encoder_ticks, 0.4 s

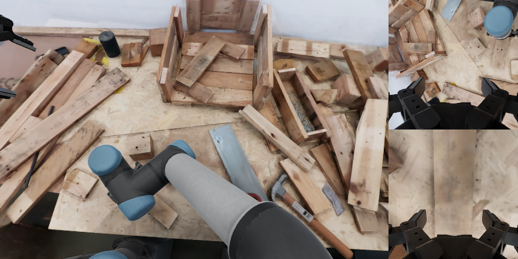R joints -131 -65 111 -134 -87 167, 245 282 35, -5 1 -100, -88 47 5, 85. L joints -162 -111 91 -87 -112 128, 348 387 521, 38 -27 -89, -83 34 -45, 85. Camera 142 37 817, 42 7 -90, 16 -99 0
563,1309,3306,522,1056,3951,85,205,782,3084,1054,778,3506,85

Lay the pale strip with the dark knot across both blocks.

518,1181,3302,641,1034,3947,85,205,782,3084,1054,778,3506,85
